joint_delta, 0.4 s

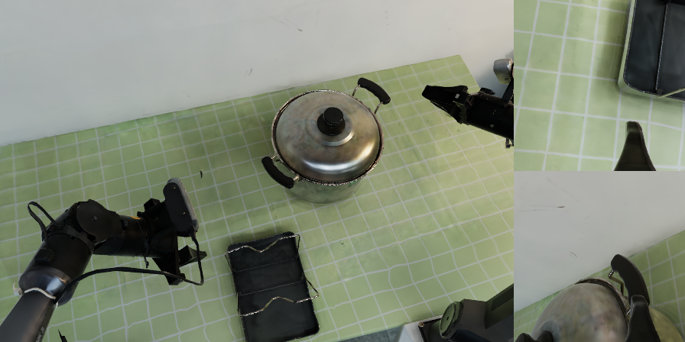R joints -40 103 -59 85 65 -72, 412 -397 192, 80 49 -35, 7 -65 -75, 41. L joints -15 83 -52 -40 56 85, 247 107 151, 3 -55 -83, -99 -16 7, 42. Camera 22 52 831, 44 -11 -89, -24 -97 0

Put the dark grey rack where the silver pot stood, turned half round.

R500500499500500500501 L512519524451518626501
